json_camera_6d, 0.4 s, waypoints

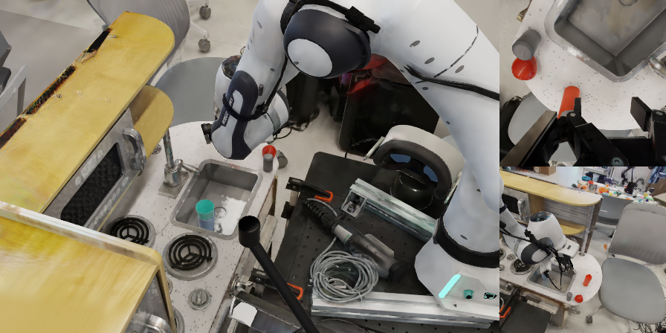R -61 -71 1361, -11 40 91, -95 24 -22, 61. Camera 1043, 0 -70 -72
{"arm": {"position": [-0.061, -0.071, 1.361], "rotation": [0.303, 0.885, -0.352, -0.947, 0.238, -0.218], "gripper": 0.061}}

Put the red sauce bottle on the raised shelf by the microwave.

{"arm": {"position": [-0.032, -0.138, 1.392], "rotation": [0.196, 0.974, -0.113, -0.969, 0.175, -0.173], "gripper": 0.061}}
